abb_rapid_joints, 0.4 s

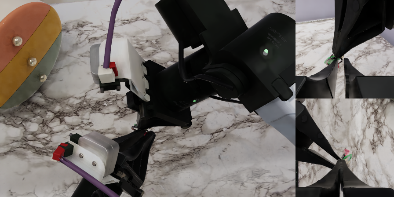R joints 33 111 121 -72 -41 -45, 310 3 264, -6 75 -66, 100 1 -8, 2. L joints -52 76 37 39 -16 -13, 293 2 240, 82 -58 2, -57 -79 24, 12. Camera 142 0 754, 38 -2 -92, -10 -99 -2
T_ROB_R: MoveAbsJ [33.2,111.2,121.5,-71.7,-41.0,-44.7], vmax, fine, tool0;
T_ROB_R: g_MoveTo 1.7;
T_ROB_L: MoveAbsJ [-52.3,75.5,37.3,39.4,-16.2,-13.1], vmax, fine, tool0;
T_ROB_L: g_MoveTo 12.2;

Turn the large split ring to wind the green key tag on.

T_ROB_R: MoveAbsJ [33.2,111.2,121.5,-71.6,-40.9,-44.7], vmax, fine, tool0;
T_ROB_R: g_MoveTo 0.0;
T_ROB_L: MoveAbsJ [-57.5,77.4,38.9,40.0,-29.9,-12.8], vmax, fine, tool0;
T_ROB_L: g_MoveTo 11.7;
